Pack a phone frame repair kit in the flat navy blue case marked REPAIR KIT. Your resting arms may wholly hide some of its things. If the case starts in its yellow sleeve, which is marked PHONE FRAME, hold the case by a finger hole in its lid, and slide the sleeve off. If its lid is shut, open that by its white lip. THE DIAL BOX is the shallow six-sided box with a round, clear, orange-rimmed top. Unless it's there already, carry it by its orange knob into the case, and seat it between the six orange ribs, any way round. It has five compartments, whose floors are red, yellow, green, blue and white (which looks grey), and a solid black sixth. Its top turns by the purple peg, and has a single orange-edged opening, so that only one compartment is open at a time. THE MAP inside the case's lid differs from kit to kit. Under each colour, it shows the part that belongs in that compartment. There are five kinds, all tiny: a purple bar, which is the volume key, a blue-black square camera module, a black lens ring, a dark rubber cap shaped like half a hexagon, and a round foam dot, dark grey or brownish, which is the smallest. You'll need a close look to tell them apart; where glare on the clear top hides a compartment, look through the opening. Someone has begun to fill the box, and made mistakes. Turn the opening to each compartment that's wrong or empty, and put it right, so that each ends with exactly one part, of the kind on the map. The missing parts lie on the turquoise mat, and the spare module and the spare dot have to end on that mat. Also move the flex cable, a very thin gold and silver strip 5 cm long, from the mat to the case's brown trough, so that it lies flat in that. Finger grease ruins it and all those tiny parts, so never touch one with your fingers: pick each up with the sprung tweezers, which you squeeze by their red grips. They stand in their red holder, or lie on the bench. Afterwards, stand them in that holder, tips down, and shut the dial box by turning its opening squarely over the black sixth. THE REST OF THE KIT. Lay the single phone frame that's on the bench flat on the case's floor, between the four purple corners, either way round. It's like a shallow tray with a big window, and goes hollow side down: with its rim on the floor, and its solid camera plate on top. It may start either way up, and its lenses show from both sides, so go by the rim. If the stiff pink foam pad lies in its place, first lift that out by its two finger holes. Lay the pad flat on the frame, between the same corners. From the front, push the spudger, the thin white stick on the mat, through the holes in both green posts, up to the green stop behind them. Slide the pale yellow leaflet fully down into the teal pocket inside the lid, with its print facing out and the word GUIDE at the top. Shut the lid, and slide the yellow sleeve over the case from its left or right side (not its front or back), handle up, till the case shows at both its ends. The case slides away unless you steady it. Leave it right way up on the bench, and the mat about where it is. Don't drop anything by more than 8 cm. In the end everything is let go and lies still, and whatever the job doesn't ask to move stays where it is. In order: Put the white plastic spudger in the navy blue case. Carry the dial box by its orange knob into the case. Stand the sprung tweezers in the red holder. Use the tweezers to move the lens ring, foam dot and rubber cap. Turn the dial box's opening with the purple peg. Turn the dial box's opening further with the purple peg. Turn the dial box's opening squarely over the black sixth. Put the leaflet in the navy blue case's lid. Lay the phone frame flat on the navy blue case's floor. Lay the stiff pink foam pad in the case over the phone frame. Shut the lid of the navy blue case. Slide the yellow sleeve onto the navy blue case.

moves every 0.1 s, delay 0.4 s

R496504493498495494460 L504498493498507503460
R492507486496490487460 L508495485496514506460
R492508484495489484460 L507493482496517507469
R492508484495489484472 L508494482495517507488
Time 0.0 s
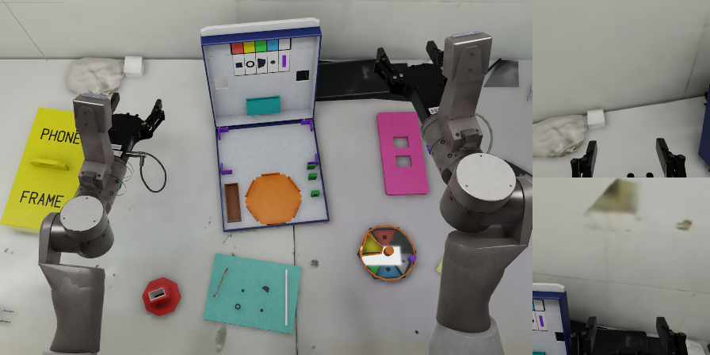C571 R555654355484526595599501516070e569679225 L446691355516528595599500483070e430681211

R491507484496489485484 L506496482495516507500
R491507484496489485494 L507495482496517507500
R491508484496488484500 L507497482496517507500
R492507484496488484500 L507497483496516508500
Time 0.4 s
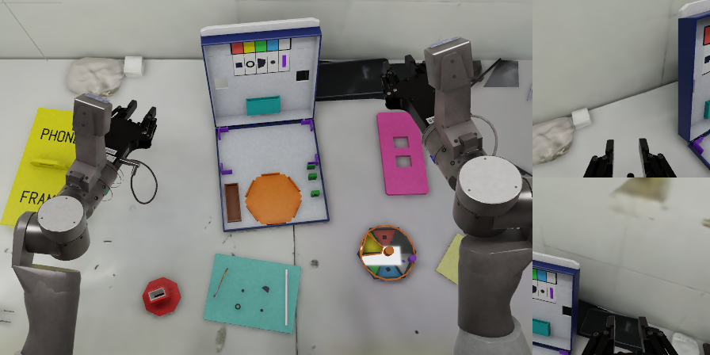C571 R552657350477536590594486530022e580677224 L449689349532535588593506463028e420679211

R493507484496489484500 L508498483495517508500
R492507485496489485500 L509498483495517507500
R491507484495489485500 L506499483496516507500
R492507485496489484500 L507501482496517507500
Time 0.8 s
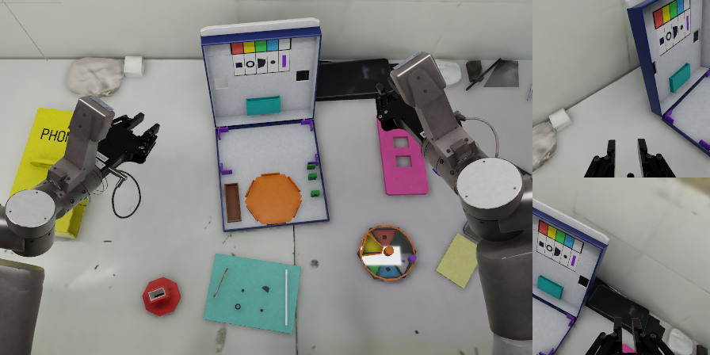C571 R548661343471548583583470547012e594670225 L453688341549545575580511441026e407673212

R492506485496488484500 L507501483495517507500
R492507484496488485500 L507502484495516507500
R493506486497489485500 L507502484496517507500
R492507485496489484500 L507503483496517507500
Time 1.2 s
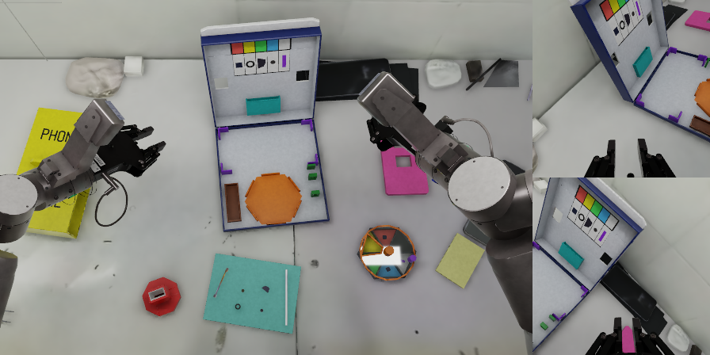C571 R544665336470561574566458562012e606660229 L457688333561555557561513422026e396665217

R492507485496488484500 L506503484496516507500
R492505486496488485500 L507504484496517507500
R492506486496489485500 L507505484496517507500
R492506487497489485500 L507505484496516507500e491478523
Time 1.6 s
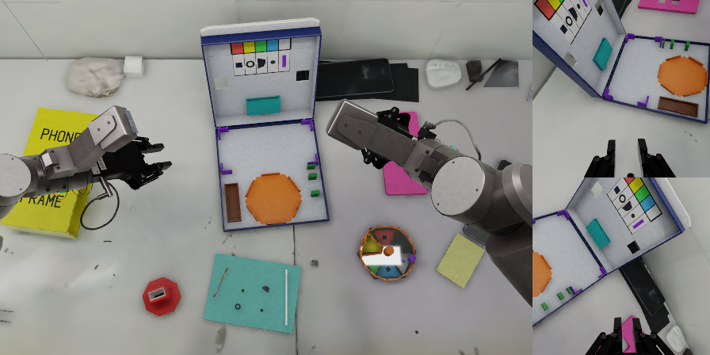C571 R540669329473572564545451575012e613649236 L460689325567565537538512408026e390658224

R491507486496488485500 L508506484496517507500e492477524
R490507486496488485500 L505508484495517508500
R490506486496487488500 L507508484495517507500
R490507485495485491500 L509508484496517506500
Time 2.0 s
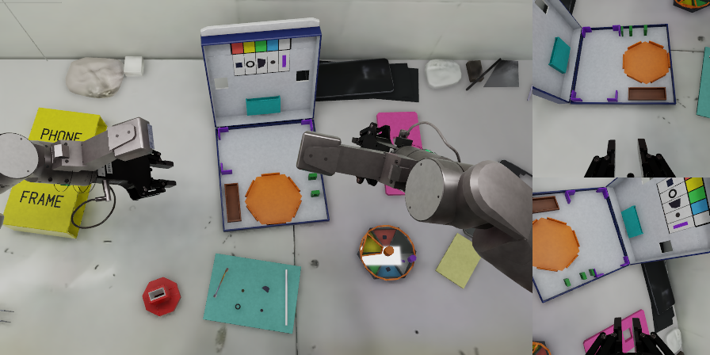C571 R537674322480582554520450584012e615639244 L464691317567573515514508401026e388653232

R491508486495484494500e502480507 L505505491498510504500e496478517
R491509486495483497500e504480504 L499502498500503502500
R495508488495483497500 L497500501
R494510486494483497500
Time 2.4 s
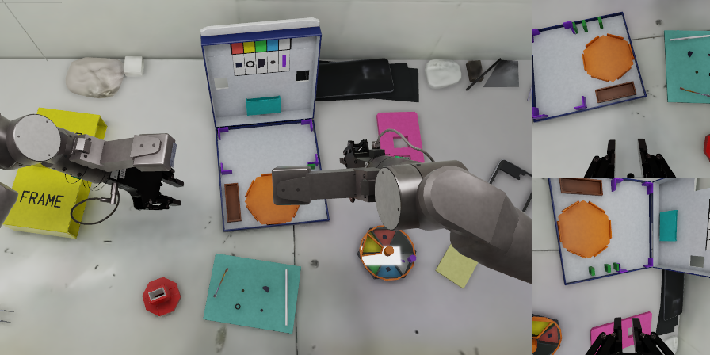C571 R533677316487588545498454589012e613632252 L466694311561579496491502400026e388647240

R492511484493483497500 Le494486504
R491511484493483498500e498486507 Le493482505
R491510485494483498500e497483508 L496501501
R494509487495483497500
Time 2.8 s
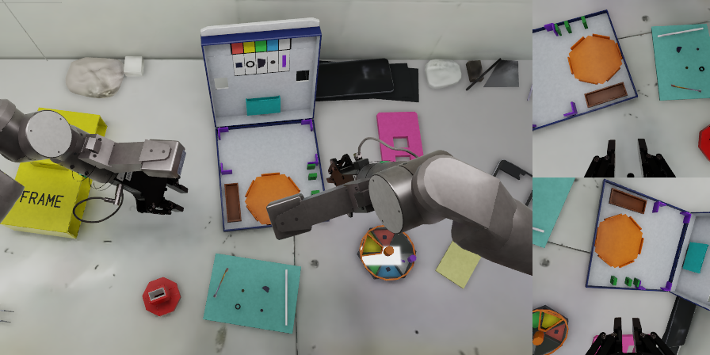C571 R529681309481593532469464588012e614626254 L467695308558581490482500402026e387641244

R492510485494483497500
R491511484493483498500 Le495484504
R490511484493482498500e489487514 Le494482505
R491511484493482497500e488483516 L497501501
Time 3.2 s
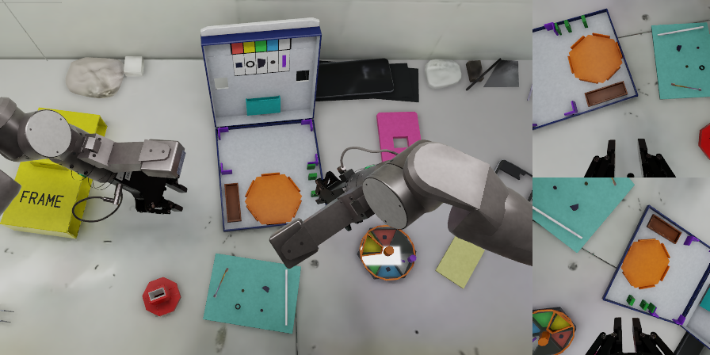C571 R525686302478596517446473580012e613622256 L467695308558581490482501402026e385638245

R493510487495482497500
R492511486494483497500
R491512484493483497500 Le497487504
R490512483493482498500e480488517 Le496485504
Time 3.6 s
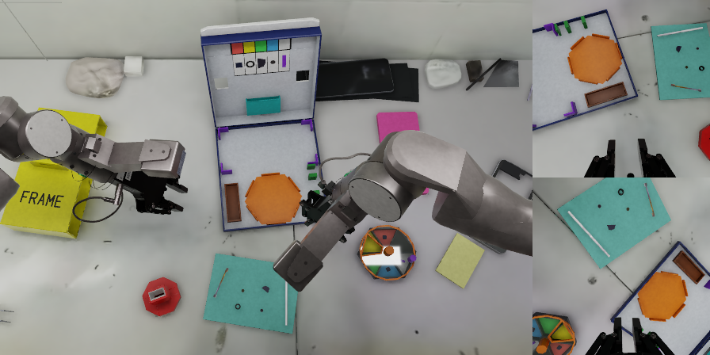C571 R521691294478598501426483565012e609620261 L467695308558581490482500402026e384635246

R491513482493482498500e478484518 L497500500
R494511487495482497500 L500500500
R493511487495484497500
R493510488495487498500
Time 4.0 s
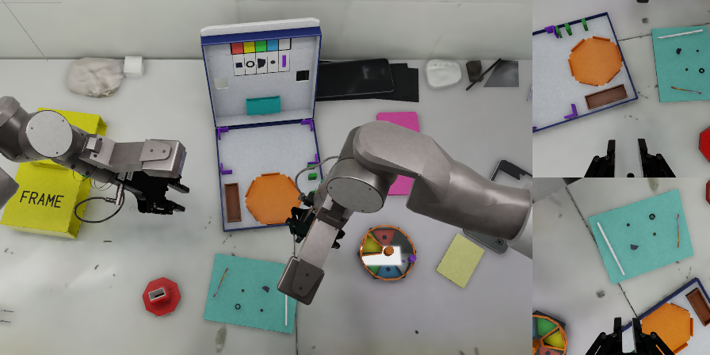C571 R518695288483598486411490544012e603619267 L468695308558581490482500402026e384633246

R494509489495489498500e479487512 Le498489503
R497505493497494499500e484479510 Le498488503
R499502499500495498500 L498500500
R499503497499494498500
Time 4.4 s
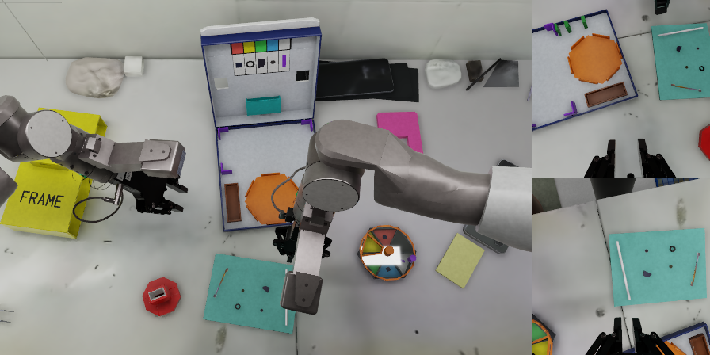C571 R515699283490597476403496524012e595616272 L467695308558581490482500402026e383631247

R497504494498494499500
R498505494497494499500e484484507
R498505493497494499500e481480507
R500503499499494498500 Le499491503
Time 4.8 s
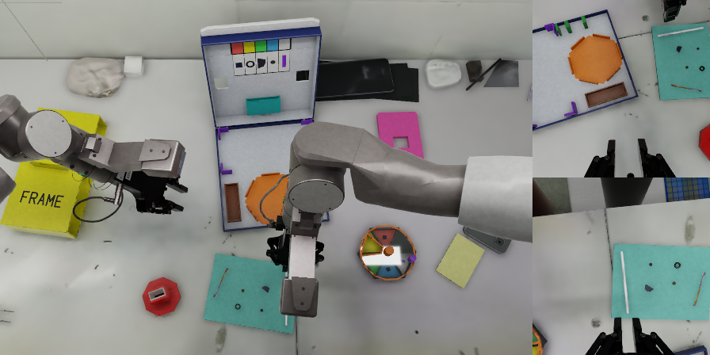C571 R513702280494595471401498513012e589612276 L467695308558581490482500402026e383629247

R499502499499497499500 Le499491503
Re495495501
Re497495501
hold
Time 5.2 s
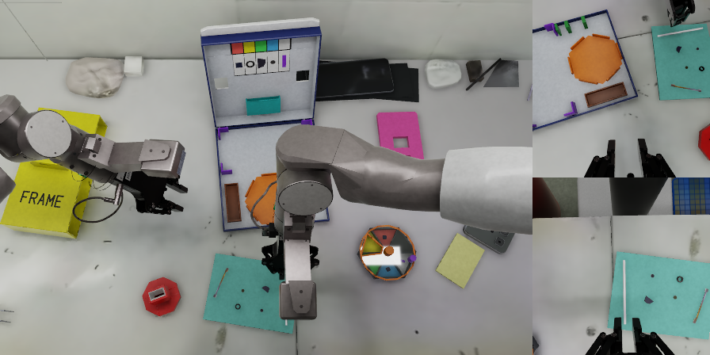C571 R512704277498594466400499503012e583607279 L468695308558581490482500402026e383628247

hold
hold
hold
hold
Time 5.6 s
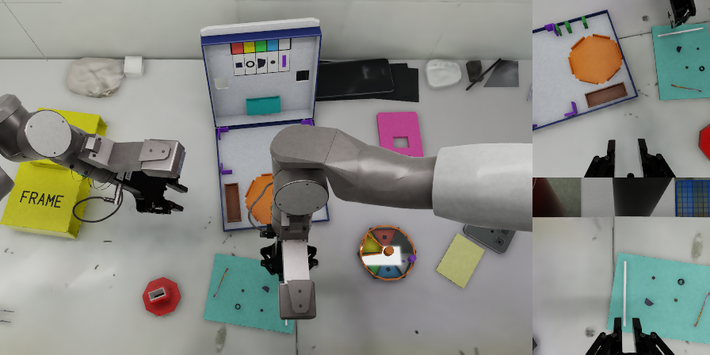C571 R512704276499594466400500502012e581606279 L467695308558581490482500402026e383627248

hold
R500508499
R500515498
R501512497e492495502
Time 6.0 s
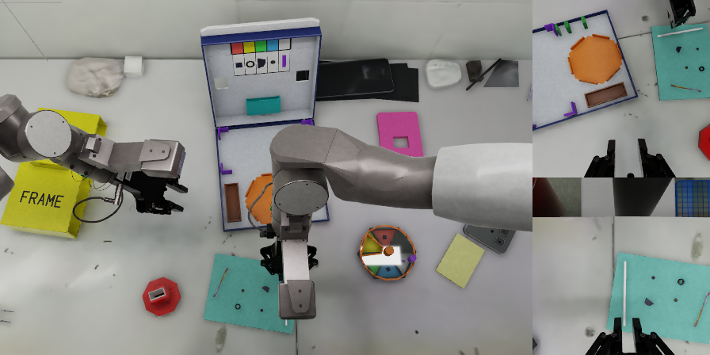C571 R512704276500594466400500502012e580606279 L467695308558581490482500402026e383626248

R501510497e491492502
R503510501
R502510500
R501508498
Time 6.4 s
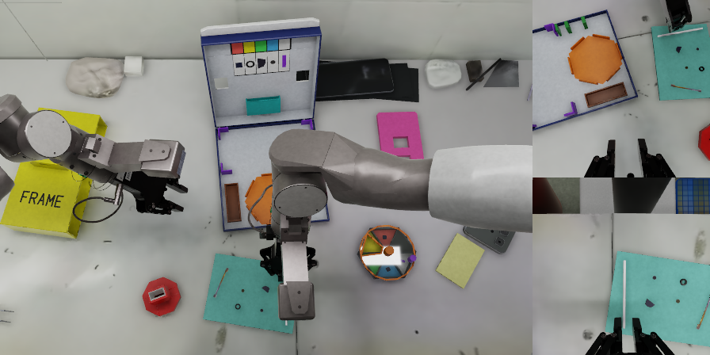C571 R511707276499594465400500502012e580607280 L467695308558581490482500402026e383626248

R501508498e494498501
R501509499e494498501
R501507501
R500504501
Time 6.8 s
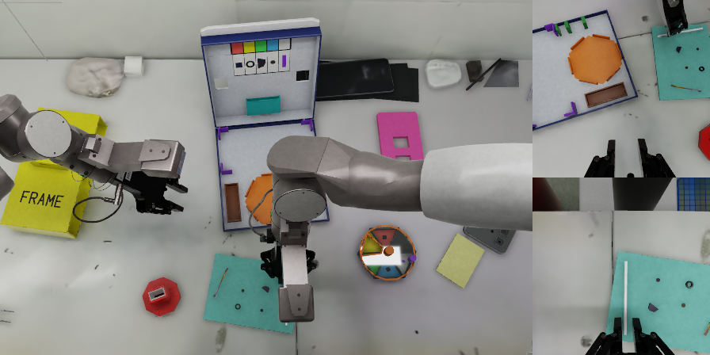C571 R512711276499594466400500502012e577606280 L467695308558581490482500402026e383626248

R500504499
R501505499
R501504499
R501502499
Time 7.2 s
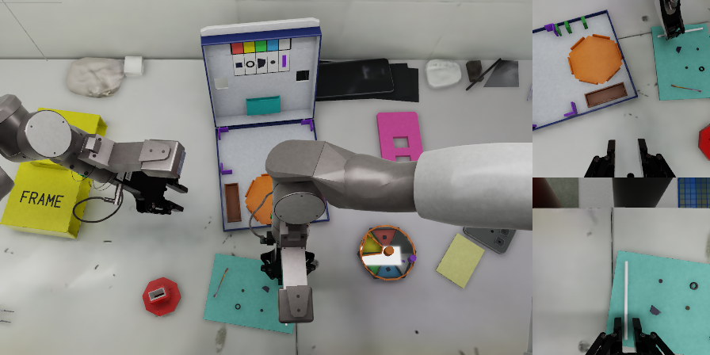C571 R512713276499594466400500502012e576606281 L467695308558581490482500402026e383626248

hold
hold
R500502499
R500503499
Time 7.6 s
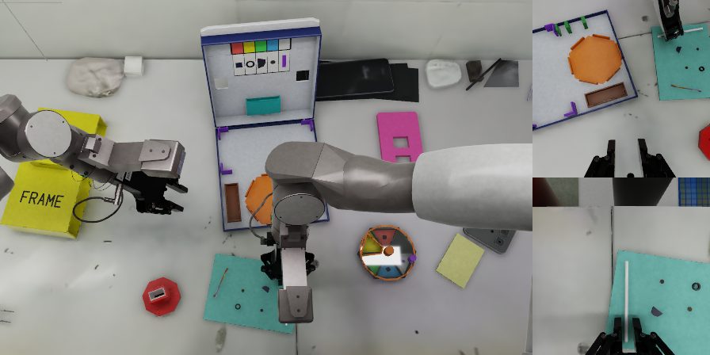C571 R512714276499594466400500502012e575607281 L467695308558581490482500402026e383626248

hold
hold
R501501499500500500490
R501501499500500500490
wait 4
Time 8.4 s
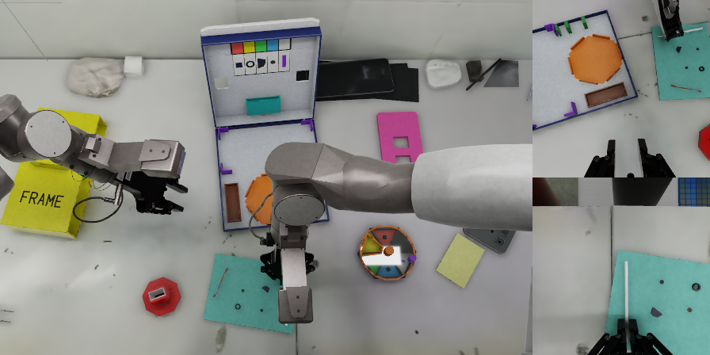C571 R511715276499594466400500502003e575607281 L467695308558581490482500402026e383626248

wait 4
R500495500
R500490500
R498479502
R498471503
R499479506502509500499
R501491507503517499499
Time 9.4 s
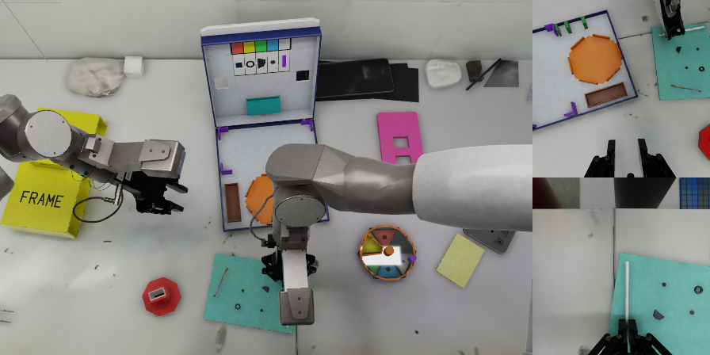C571 R512714275500594465400500501002e576606281 L467695308558581490482500402026e383626248

R502496506502519499499
R503496505501519499499
R503497506502519499499
R503497506502519499499
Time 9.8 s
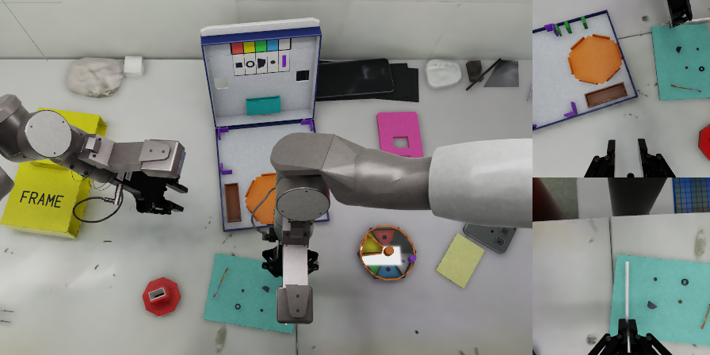C571 R512707276498594467401501510002e579602279 L467695308558581490482500402026e383626248

R502497505502519499499
R502497506502520499499
R503497505501520499499
R503497505502519499499
